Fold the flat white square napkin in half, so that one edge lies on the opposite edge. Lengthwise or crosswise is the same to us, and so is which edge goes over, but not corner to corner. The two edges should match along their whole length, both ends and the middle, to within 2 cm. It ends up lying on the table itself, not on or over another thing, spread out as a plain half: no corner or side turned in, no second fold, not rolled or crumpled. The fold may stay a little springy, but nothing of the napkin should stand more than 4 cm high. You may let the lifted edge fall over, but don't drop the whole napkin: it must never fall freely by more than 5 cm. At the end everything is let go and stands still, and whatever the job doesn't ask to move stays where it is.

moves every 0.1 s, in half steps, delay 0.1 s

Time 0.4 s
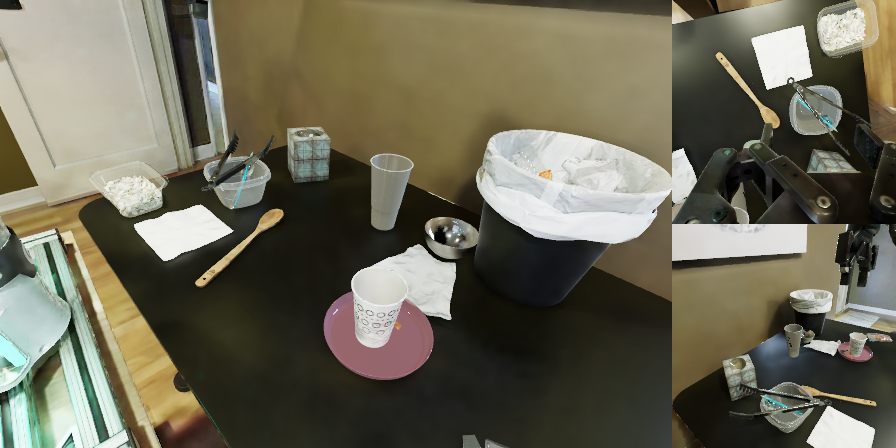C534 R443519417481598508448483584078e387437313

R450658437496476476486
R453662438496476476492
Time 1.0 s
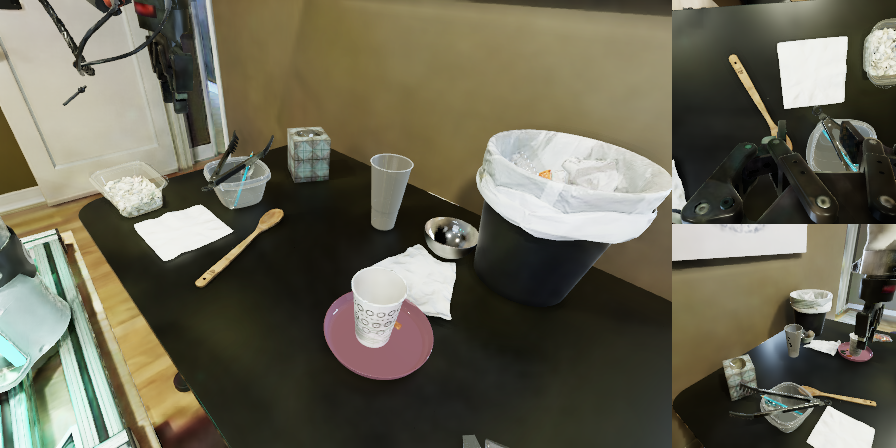C534 R432556407494600502434494575054e384438311

R483672468497484488486
R484676477497486492492
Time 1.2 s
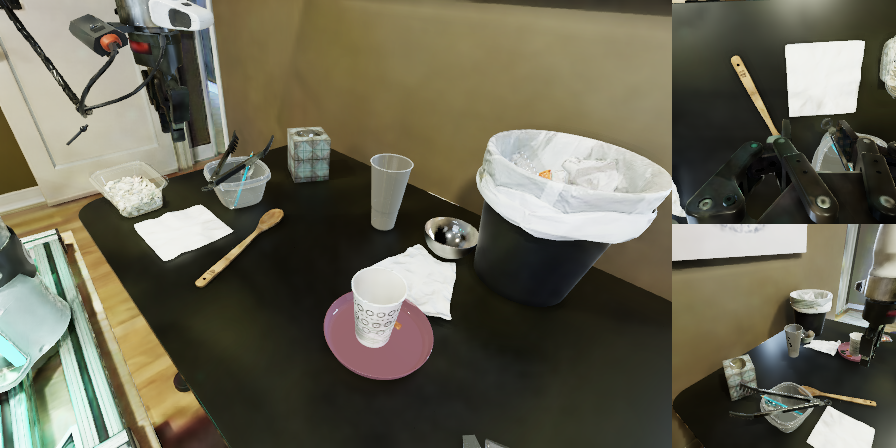C534 R431568404498600502432497573047e387437316

R489680483497490495493
R492682491496494498500
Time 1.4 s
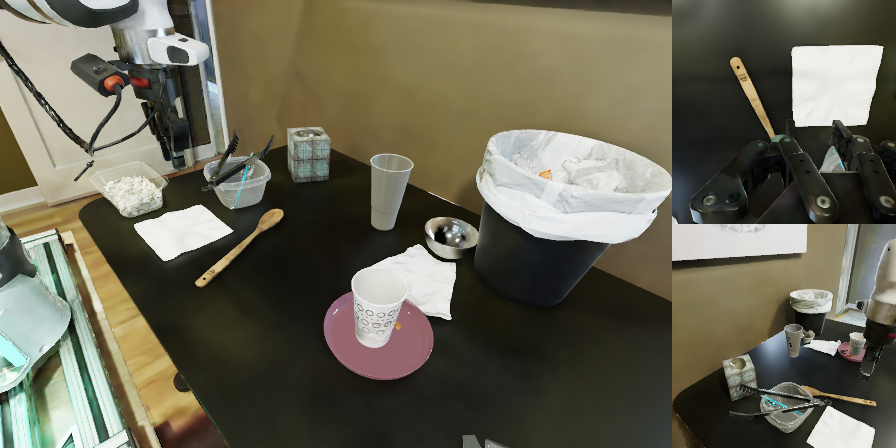C534 R430581403501600502429499570040e393436325

R493678497
R491676504497502507500
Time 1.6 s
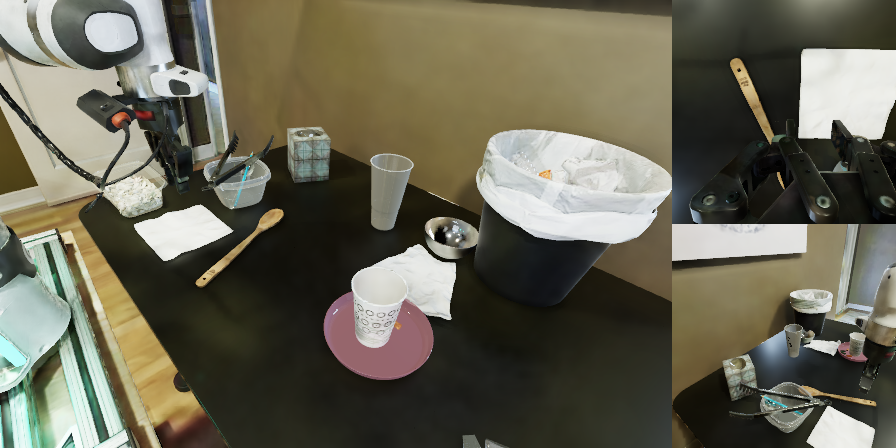C534 R431592401504600500427503568040e403436336

R490660509499504510500e660586687
R495654511498506508500e613600689
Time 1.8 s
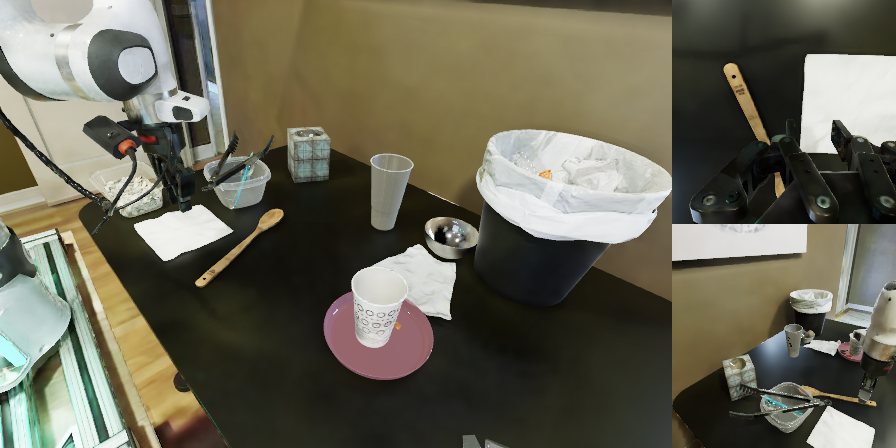C534 R430601402502600501427501568040e414440346

R499638506497504507500e565598676
R501620502495504503500e526592656
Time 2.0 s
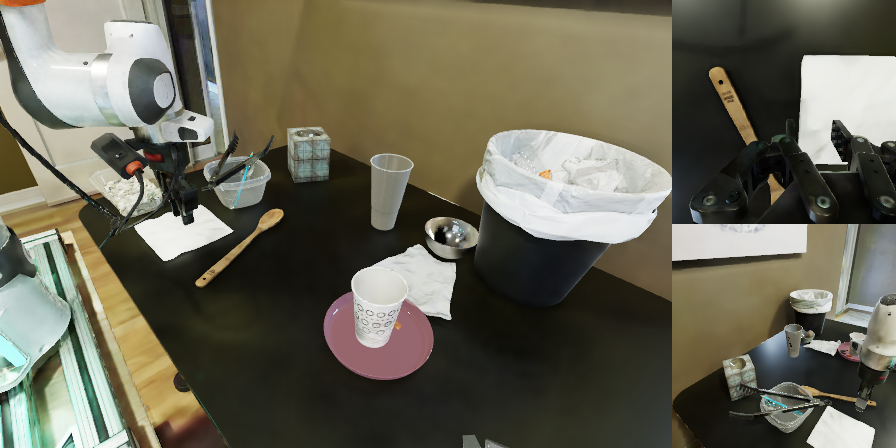C534 R429610402500600502428499569040e421445357

R503580505
R506544508
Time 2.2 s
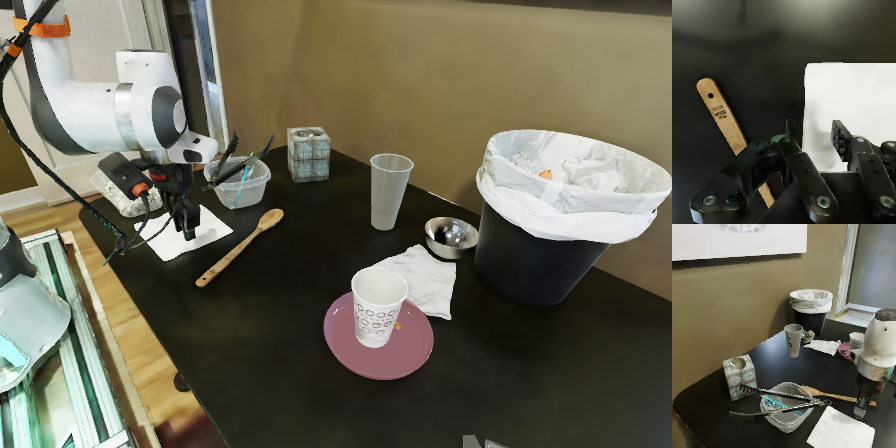C534 R429618401499600500428499570040e422450366

R507516510
R507500507
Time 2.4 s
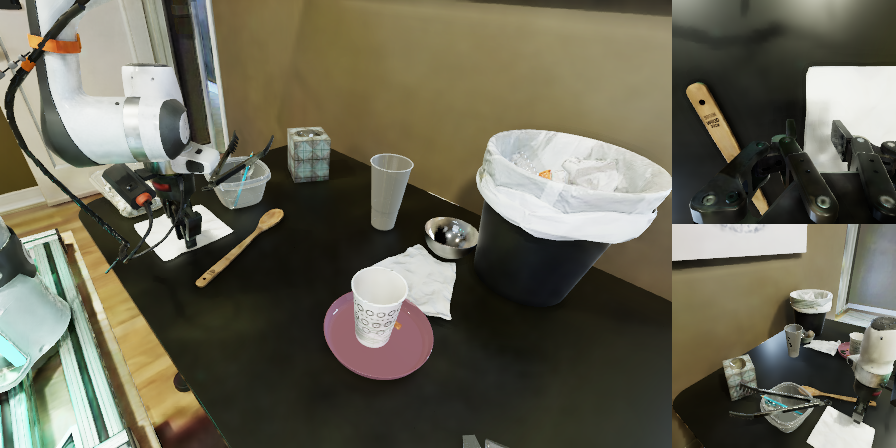C534 R428621402499600499428500570040e422453370

R508496504
R506494501
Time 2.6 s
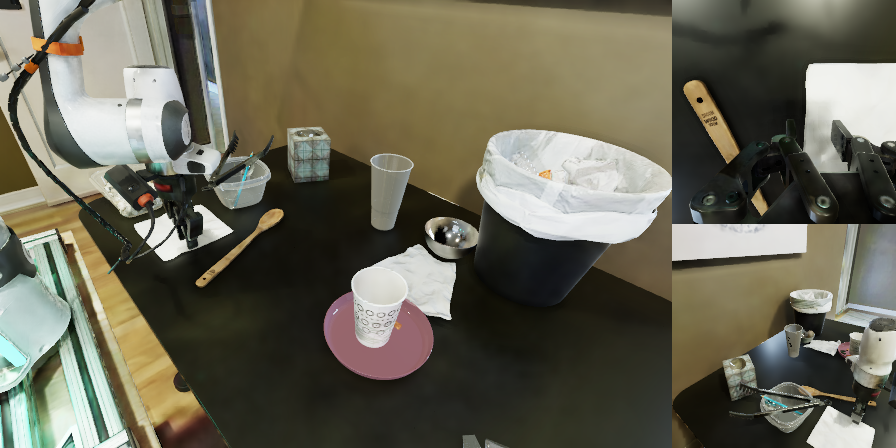C534 R429621402499600499428500570040e422453371

R503496501
R501496502
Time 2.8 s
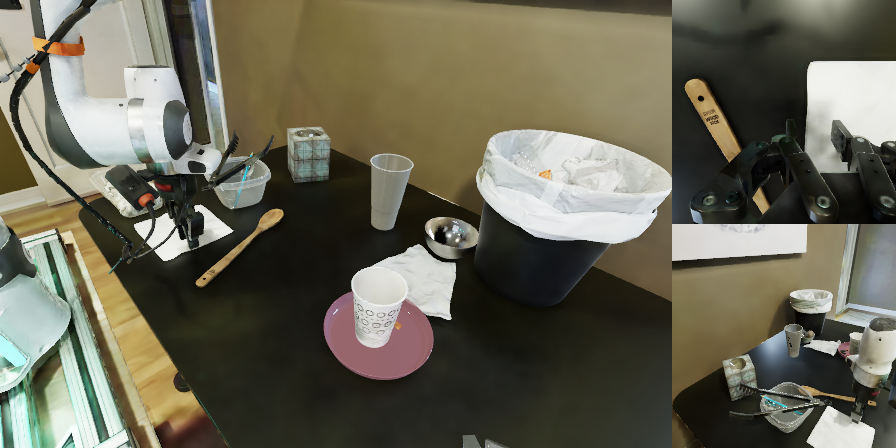C534 R429621402499600500429500570040e422453371

R499496503
R498496501
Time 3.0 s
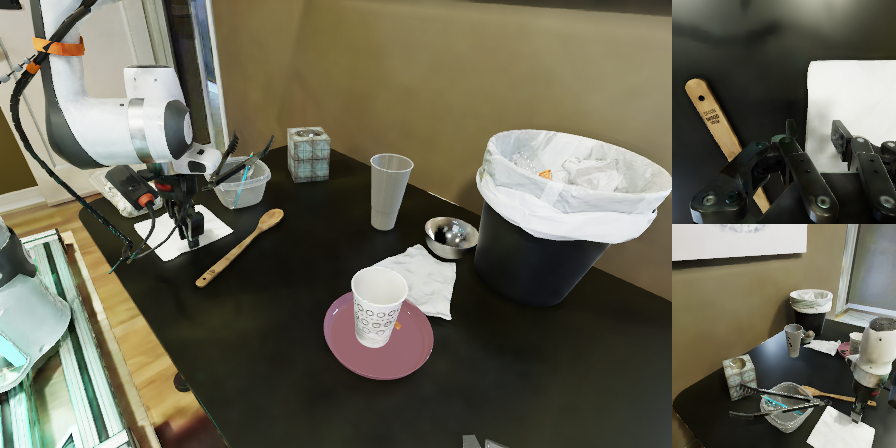C534 R429621402499600500429500570040e422453371

hold
hold
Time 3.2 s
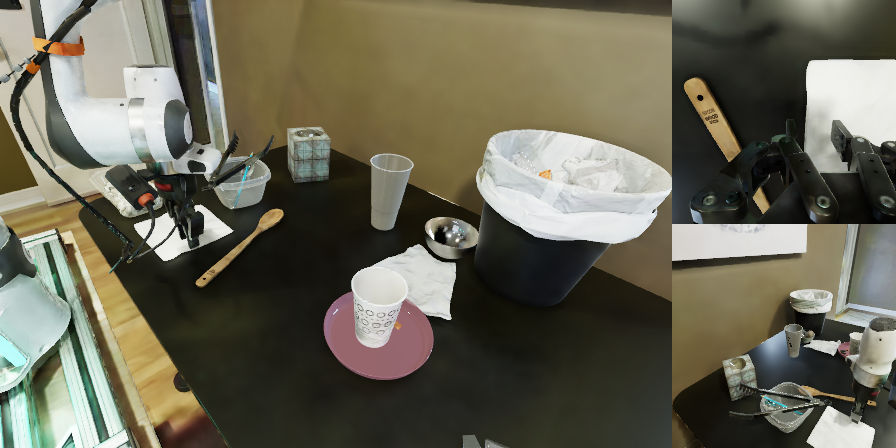C534 R429620403500600500429500570040e422453371

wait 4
R501498497
R499500496
R501500494
R501500494
R499500496
hold
hold
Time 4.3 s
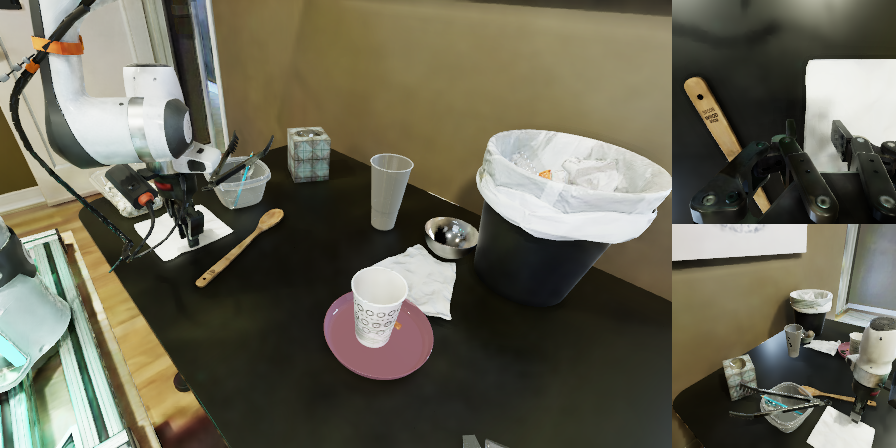C534 R429620402500600500429500570040e422453371

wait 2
R501504502
R501510504
R501514504
R500520507
R499524510
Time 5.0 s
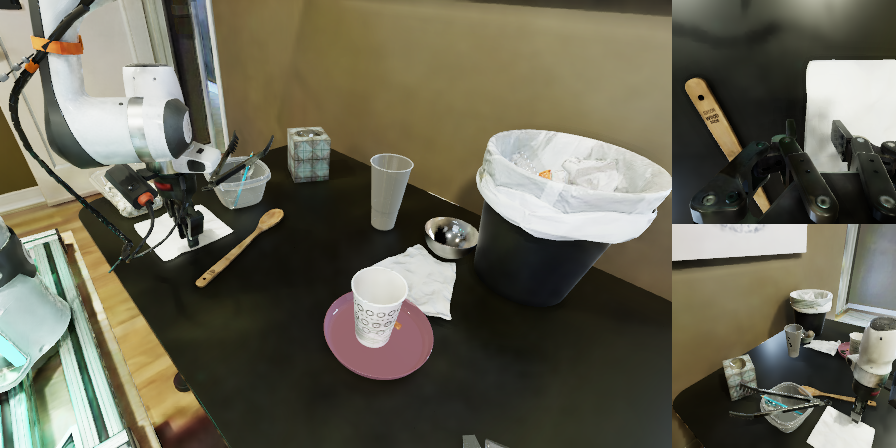C534 R429620402500600500429500570040e422453371

R499528510
R501532512
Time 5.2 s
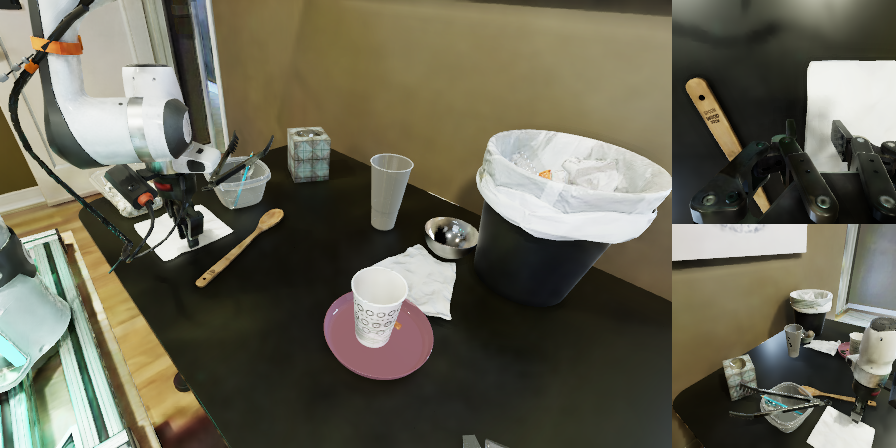C534 R429620402500600499428500570040e421453371

R501536512
R500536514
